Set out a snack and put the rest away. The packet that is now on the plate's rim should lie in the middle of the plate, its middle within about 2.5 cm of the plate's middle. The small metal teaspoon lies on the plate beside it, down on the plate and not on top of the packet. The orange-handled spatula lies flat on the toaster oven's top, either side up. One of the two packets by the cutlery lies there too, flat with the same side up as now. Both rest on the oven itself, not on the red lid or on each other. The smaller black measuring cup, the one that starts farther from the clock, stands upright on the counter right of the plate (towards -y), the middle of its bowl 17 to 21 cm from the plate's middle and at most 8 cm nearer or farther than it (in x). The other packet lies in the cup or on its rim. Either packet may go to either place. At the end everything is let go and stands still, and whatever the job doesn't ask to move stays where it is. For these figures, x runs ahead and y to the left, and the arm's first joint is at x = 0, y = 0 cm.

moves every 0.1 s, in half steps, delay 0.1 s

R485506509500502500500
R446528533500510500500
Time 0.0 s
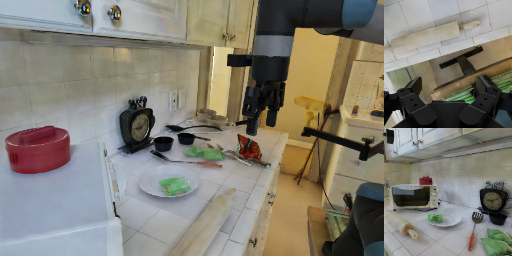C517 R541535385502600501567498574085

R389560568500522500500
R330606610499534502500
R350596597499530502500
R323634623499538502500
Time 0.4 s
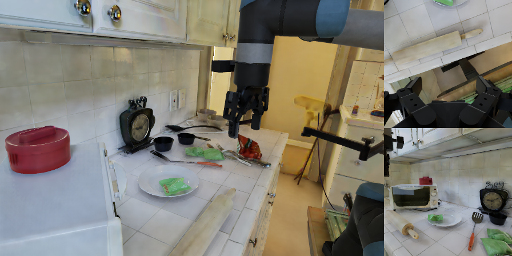C517 R527542393501600500574499568085

R311672643499544502500
R349646617499538502500
R344678630499542502500
R356694630499542502500
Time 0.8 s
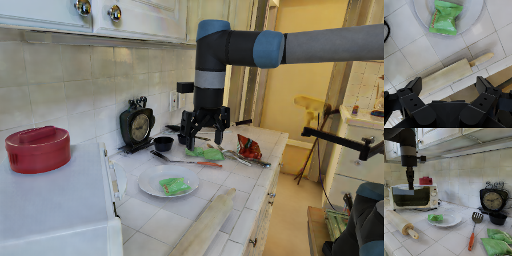C517 R507560408500600500584499555085

R390656601500532500500
R405656595500532500500
R431626573500524500500
R453590552500518500500
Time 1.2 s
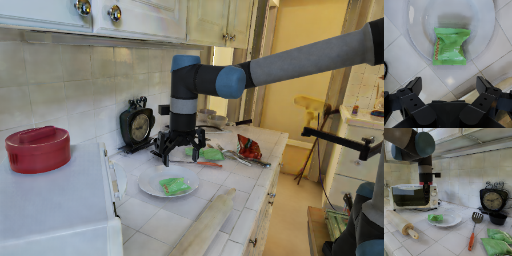C517 R493579420500600500590500543085

R472560534498512499500
R487534519498506499500
R494518509
R497510505
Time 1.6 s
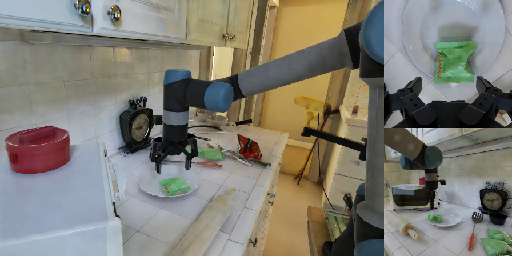C517 R489586424500600500592500539085

R499506502
R499504502
hold
hold
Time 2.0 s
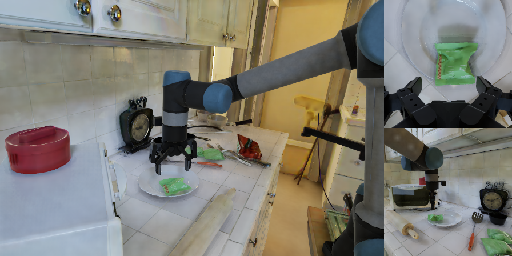C517 R489586425500600500592500538085

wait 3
R502508507
R504518516
R505526522
R505526520
R506530518
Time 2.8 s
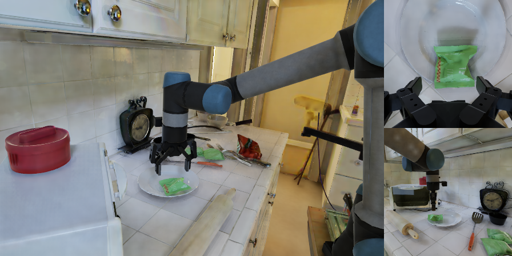C517 R489588427500600500592500538085

R505532514
R505536512
R506536510
R506536510
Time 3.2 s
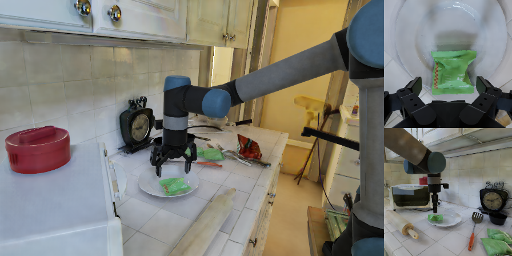C517 R489591429500600500592500538085

R506534508
R506532508
R507528506
R505526505
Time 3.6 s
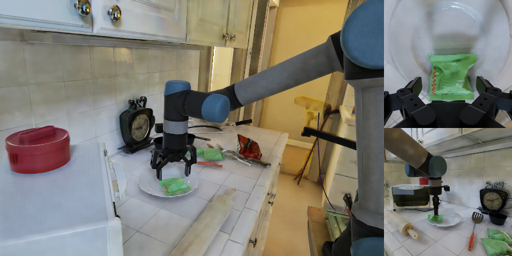C517 R489594430500600500592500538085

R505522503
R506520502
R504520499
R504520499
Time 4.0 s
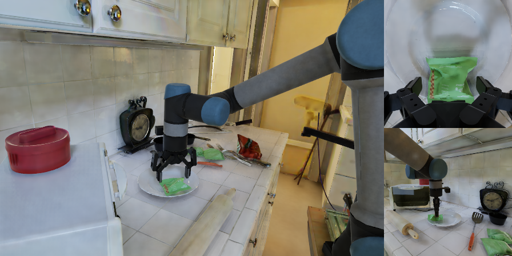C517 R490596431500600500592500538085

R504518499
R504518499
R505516497
R505516497
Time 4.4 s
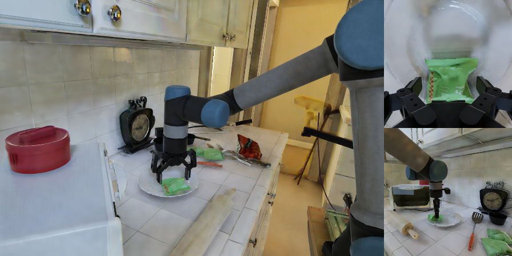C517 R490598431500600500592500538085

R505516497
R505516497
R505514497
R505512497
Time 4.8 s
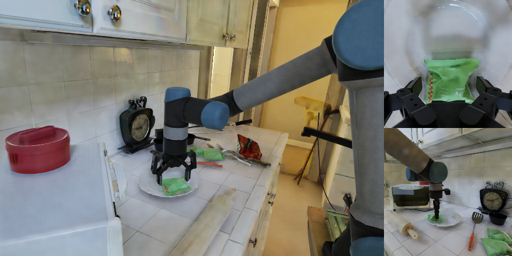C517 R490599431500600500592500538085

R505512497
R505512497
R503512497
R502512499
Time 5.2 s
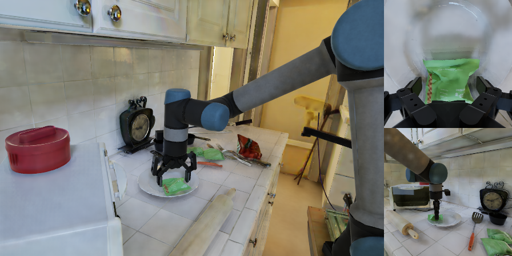C517 R490600430500600500592500538085

R502510499
R502510501
R500508500
R500504500
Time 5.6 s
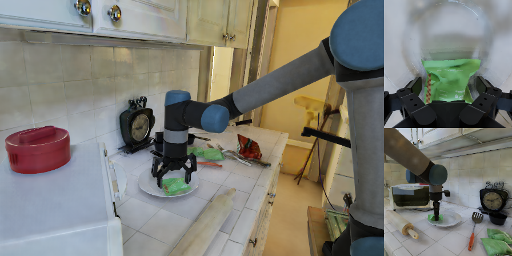C517 R490601430500600500592500538085

hold
hold
hold
hold
R501500498500498500460
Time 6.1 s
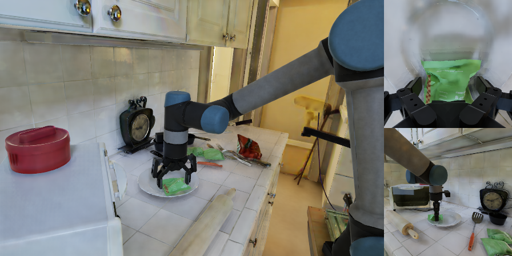C517 R490602431500600500592500538085

R501498498500498500460
R501496498500498500460
R501494498
R500494500500500500460
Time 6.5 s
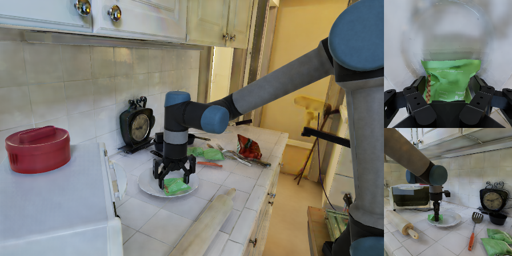C517 R490602431500600500592500539061

R501492498500500500460
R502488501500500500460
R502488501500500500460
R500476500500500500460
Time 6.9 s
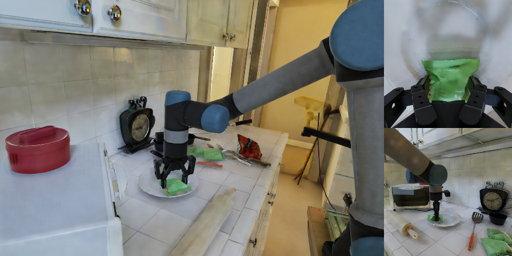C517 R490601430500600499592500539058

R499466502
R497454503
R497460503
R497466503
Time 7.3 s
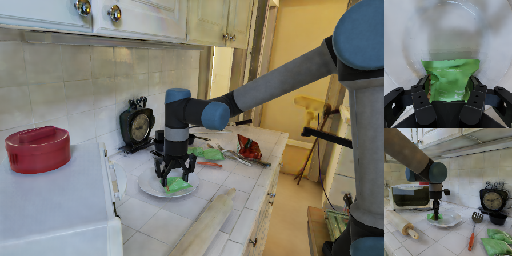C517 R491598430501600499592500539058

R497476503
R497482503
R497486503
R497488503
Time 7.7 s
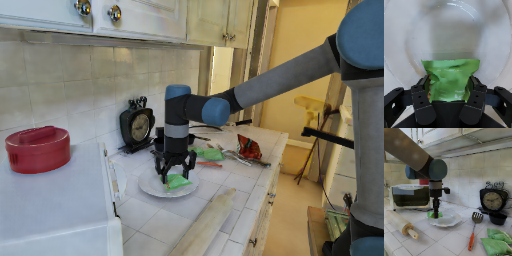C517 R491597430501600499592500539058

R497490503
R497492503
R498496501
hold
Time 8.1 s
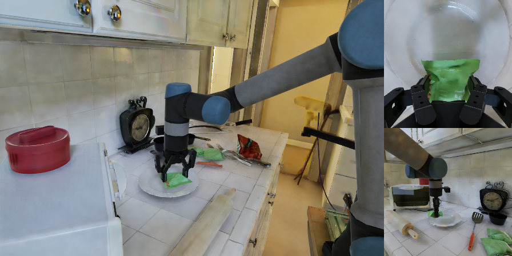C517 R490595431500600500592500539058

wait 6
R495504511500506500490
R491504520500512500490
R491504520500512500490
R488504530500514500490
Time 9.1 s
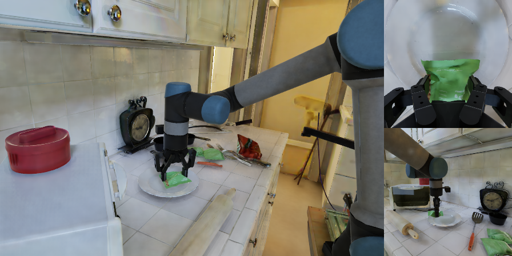C517 R490595432500600500593500537058

R485504533500516500490
R483506539500520500490
R483506539500520500490
R483508541500522500490
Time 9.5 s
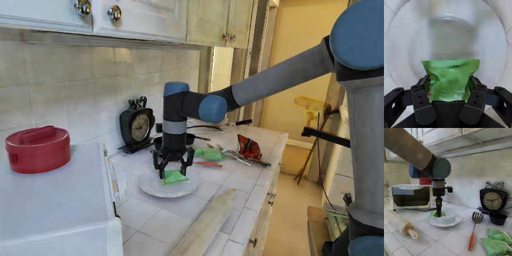C517 R488595436500600500595500530058

R481508542501522498490
R480510544501522498490
R483510541501520498490
R487514532500514500490
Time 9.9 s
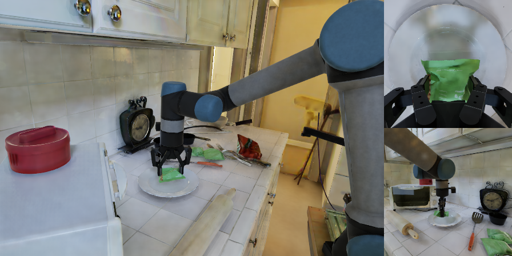C517 R485596440500600500598500521058

R492520521500510500490
R497524512
R498526508
R499526504
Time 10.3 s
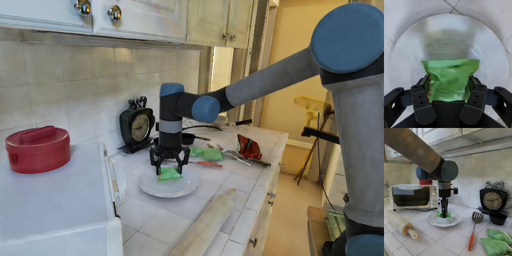C517 R484598443500600501598500518058

R499526502
R502524501
R502520499
R502516499
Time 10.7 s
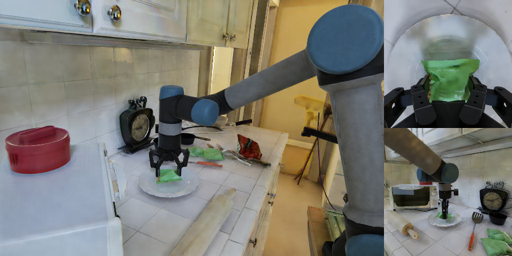C517 R484600443499600501598500517058

R502512499
R504510499499500498527
R502508499499500498527
R502506499498500499527
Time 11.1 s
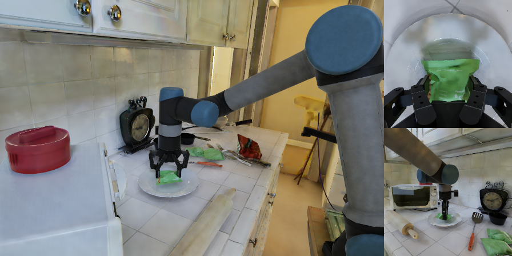C517 R484601443500600500599500517058

R502504499498500499527
R502502499500500500524
R502500501500500500509
hold
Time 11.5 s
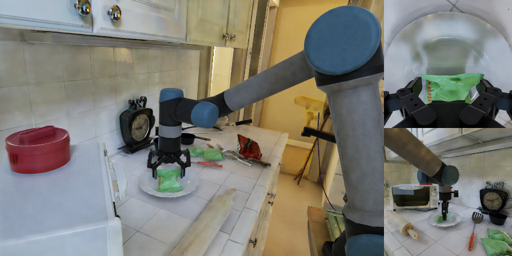C517 R485602443500600500599500517085

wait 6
R498486499
R498474499
R498462499
R498464499
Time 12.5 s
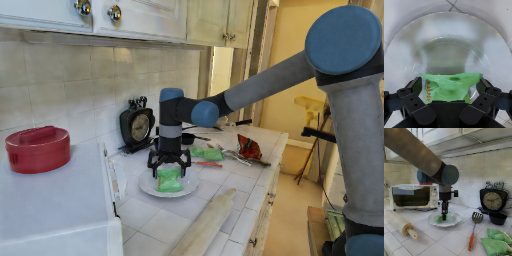C517 R485601443500600500599500517085

R498460501
R498456501
R498452501
R498448501
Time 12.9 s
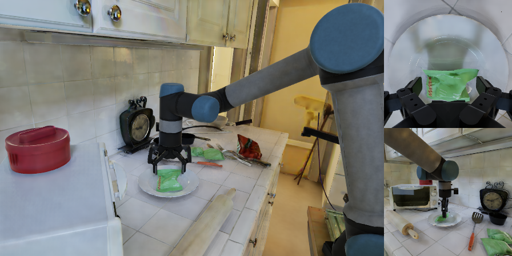C517 R485596443500600500599500517085

R498448501
R498448501
R496448501
R496452501
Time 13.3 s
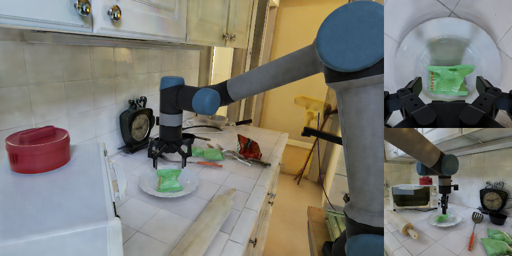C517 R485591443500600500599500517085

R496462501
R498474501
R498482501
R498488501
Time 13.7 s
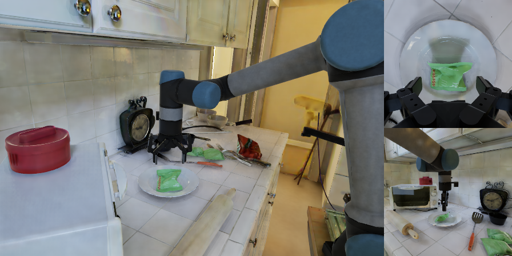C517 R485587443500600500599500517085

R498492501
R498492501
R498494501
R498496499
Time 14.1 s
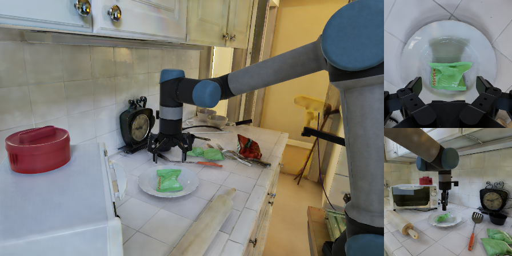C517 R485587443500600500599500517085

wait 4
R500502500
R503502505499496502500
R507502512499490502500
R515502523499482504500
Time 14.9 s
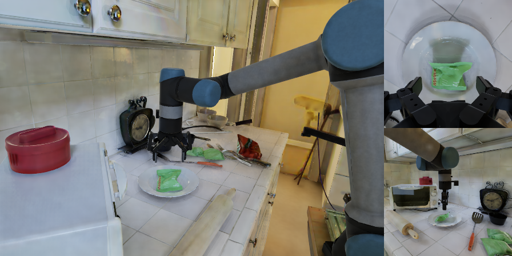C517 R485586443500600500598500518085

R522504533497476505500
R530506543498468508500
R536506553497462510500
R542506559499456512500
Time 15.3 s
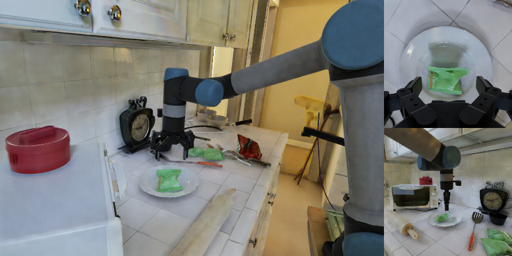C517 R487586448497600499596503528085

R547506566498452514500
R554508570500446515500
R557508573502444517500
R563508577504440518500
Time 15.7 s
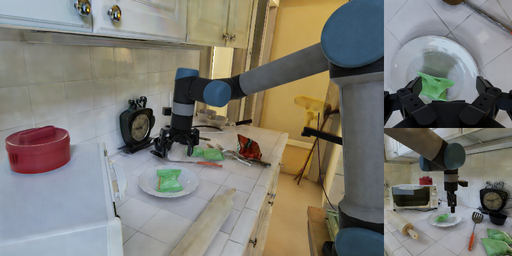C517 R492586456491600498588509547085

R566506578508438519500
R569506576509436519500
R571504577511434520500
R573504575513434520500
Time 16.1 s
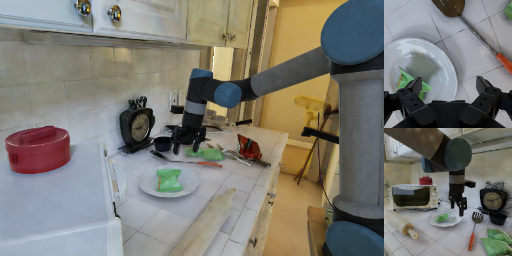C517 R500586465484599498572513569085

R574504571516434519500
R575504569518436519500
R574504565520438518500
R571504560520442518500
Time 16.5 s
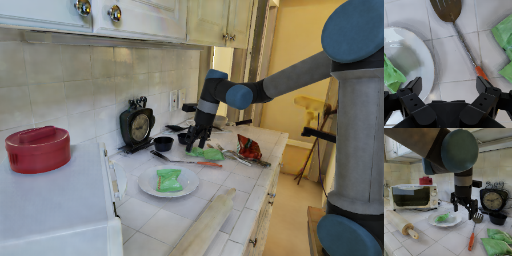C517 R508586474477597499549513586085

R569502553521446516500
R564502548521450514500
R557502542520454511500
R552502537518460509500
